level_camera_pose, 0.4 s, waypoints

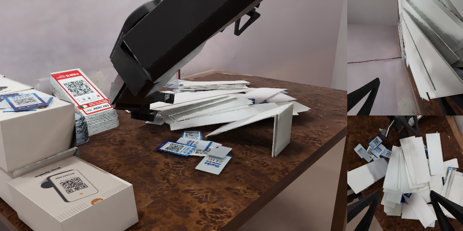R 156 95 1009, -38 92 -12, -32 0 95, 99. L -55 274 975, 44 24 87, -11 97 -22, 99. Camera 358, 0 33 94, 100 1 0
R539524502462592488468500595099 L486568494544524587489597478099

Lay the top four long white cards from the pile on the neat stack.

R539524502463592487467500594100 L487567494544524586488597479100
